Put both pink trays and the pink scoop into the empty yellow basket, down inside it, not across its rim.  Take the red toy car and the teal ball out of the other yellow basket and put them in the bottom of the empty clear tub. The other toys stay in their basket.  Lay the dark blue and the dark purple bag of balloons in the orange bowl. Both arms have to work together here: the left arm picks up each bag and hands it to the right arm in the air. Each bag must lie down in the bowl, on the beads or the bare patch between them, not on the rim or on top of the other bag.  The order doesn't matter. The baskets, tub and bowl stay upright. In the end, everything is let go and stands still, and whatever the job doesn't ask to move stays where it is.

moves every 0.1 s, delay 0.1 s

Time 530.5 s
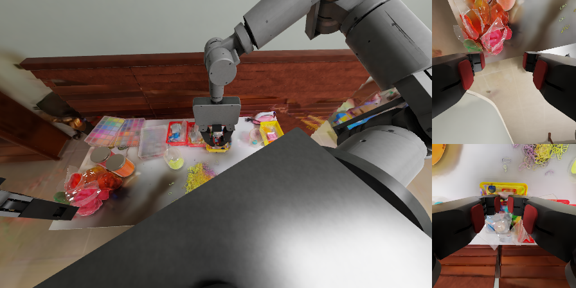C558 R502657349500600500400500498020e559510350 L374616263499600499597500477106e348550221 E468558

R500499500500500500518
R500500500
hold
R500499500500500500509
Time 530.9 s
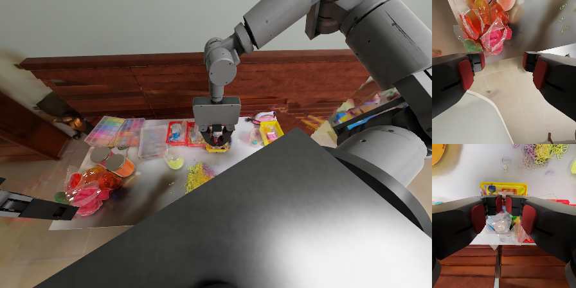C558 R502657349500600500400500498018e559510350 L374616263499600499597500477106e348550221 E468558

R500499500500500500514
hold
hold
R500500500500500500518
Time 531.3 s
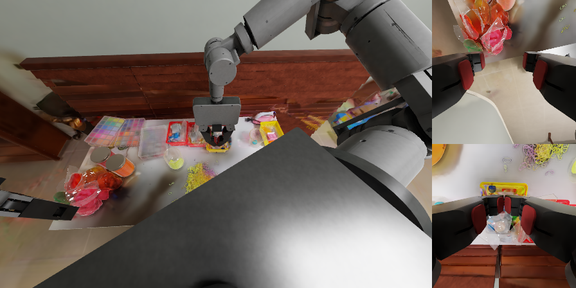C558 R502657349500600500400500498023e559510350 L374616263499600499597500477106e348550221 E468558

hold
hold
R500500500500500500509
R500500500500500500514
